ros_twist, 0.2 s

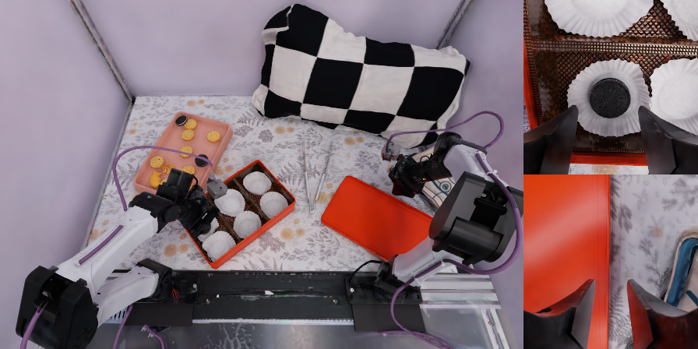R 291 -388 73, 28 42 -86, 84 -54 2, 34. L 189 208 59, 32 -37 -87, -76 -65 0, 56. Camera -123 11 857, 51 2 -86, 1 -100 -2

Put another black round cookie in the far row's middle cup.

right_twist: {linear: {x: 0.000, y: 0.000, z: 0.000}, angular: {x: 0.00, y: 0.00, z: 0.00}}
right_gripper: {position: 0.034}
left_twist: {linear: {x: 0.129, y: 0.008, z: 0.122}, angular: {x: 0.03, y: 0.03, z: 0.31}}
left_gripper: {position: 0.066}
